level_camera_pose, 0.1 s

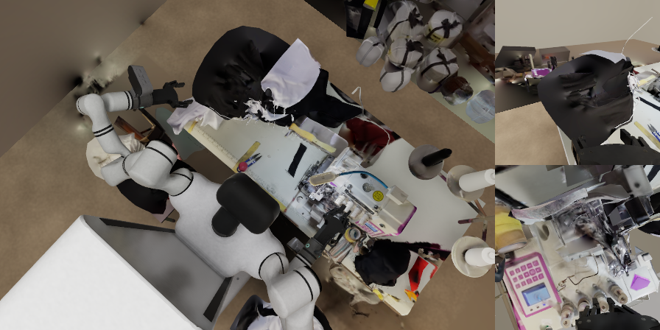R 319 1166 98, 66 0 75, -70 -34 62, 19. L -215 1146 499, 74 57 36, 44 -1 -90, 64. Camera 1375, 0 98 21, 100 0 0
R580792274566500575430466562019 L446786375574557536544499410064

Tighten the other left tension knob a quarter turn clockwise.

R580791274566500575446430547010
